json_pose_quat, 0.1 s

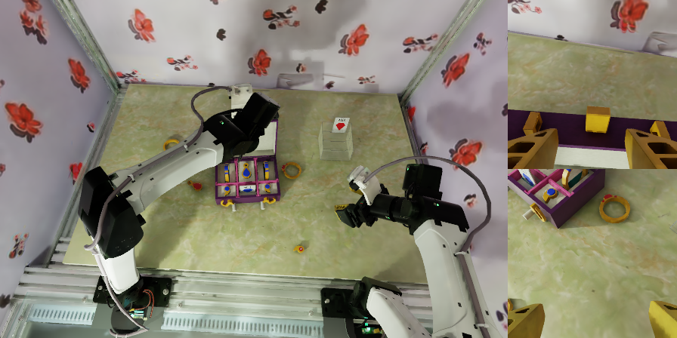R 242 -251 150, 44 54 -72, 77 -64 -1, 68. L 444 36 219, 83 12 -55, 17 -98 5, 45. Camera -21 -15 784, 47 2 -88, 6 -100 1
{"right": {"position": [0.242, -0.251, 0.150], "rotation": [0.165, -0.838, -0.394, -0.338], "gripper": 0.068}, "left": {"position": [0.444, 0.036, 0.219], "rotation": [0.019, -0.876, -0.089, -0.473], "gripper": 0.045}}

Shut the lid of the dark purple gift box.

{"right": {"rotation": [0.165, -0.839, -0.394, -0.338]}, "left": {"position": [0.445, 0.031, 0.214], "rotation": [0.028, -0.888, -0.054, -0.456]}}
